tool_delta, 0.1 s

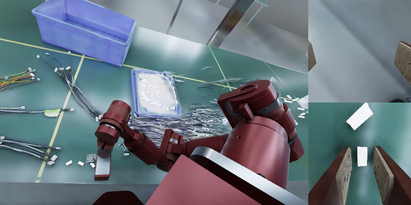R -4 637 149, 0 100 0, -10 0 100, 20. L -506 805 -176, -40 85 34, 66 1 75, 74. Base. Head -52 62. Camera 654, 25 77 59, 95 -31 0

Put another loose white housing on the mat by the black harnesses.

R500500500500500500504 L500500500500500500500 B500500500 E501499
